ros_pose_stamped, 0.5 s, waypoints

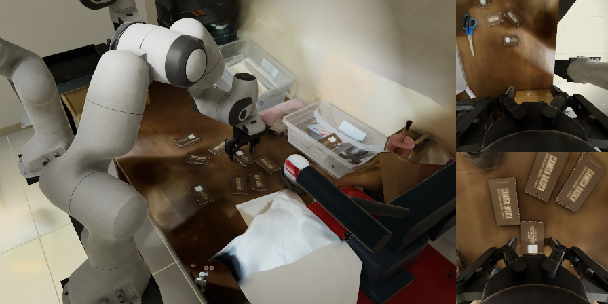R 555 -76 13, -1 0 -100, -100 3 1, 76. L 324 303 295, -3 0 -100, -100 -1 3, 85. Camera -43 -869 886, 42 63 -65, 83 -56 0
right_pose: {position: {x: 0.5554, y: -0.0759, z: 0.0126}, orientation: {x: 0.696, y: -0.718, z: -0.001, w: 0.003}}
right_gripper: {position: 0.0762}
left_pose: {position: {x: 0.3242, y: 0.3028, z: 0.2951}, orientation: {x: 0.712, y: -0.702, z: -0.010, w: 0.013}}
left_gripper: {position: 0.0849}

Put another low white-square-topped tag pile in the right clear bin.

right_pose: {position: {x: 0.5551, y: -0.0766, z: 0.0134}, orientation: {x: 0.697, y: -0.717, z: 0.000, w: 0.003}}
right_gripper: {position: 0.0142}
